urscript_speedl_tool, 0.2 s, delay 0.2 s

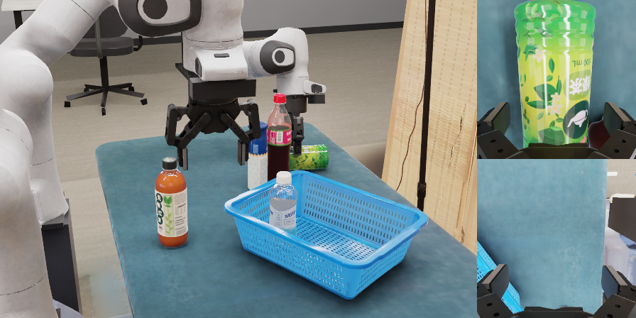R -41 382 902, -2 100 1, -97 -1 -24, 85. L 151 634 1571, 3 96 -29, 12 -29 -95, 85. Camera 684, 0 38 92, 100 0 0

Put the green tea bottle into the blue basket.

speedl(in_tool([0.000, 0.000, 0.000, 0.00, 0.00, 0.00]), a=5) # right
rq_move(0) # right
speedl(in_tool([-0.001, 0.002, 0.028, 0.00, 0.00, 0.00]), a=5) # left
rq_move(1) # left
